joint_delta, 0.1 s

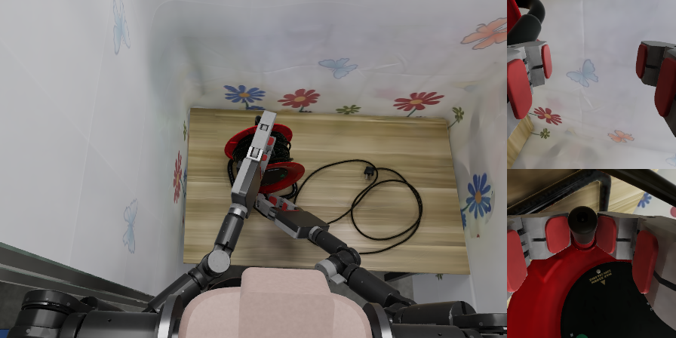R joints -92 115 -118 40 0 2 20, 462 10 75, 56 60 -57, -17 76 62, 21. L joints -73 -122 127 -67 136 28 160, 575 5 400, 95 -28 -15, 16 1 99, 102. Camera 33 43 1531, 35 0 -94, 4 -100 1

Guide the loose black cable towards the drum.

R479533498524495490507499 L500500500500500500500504
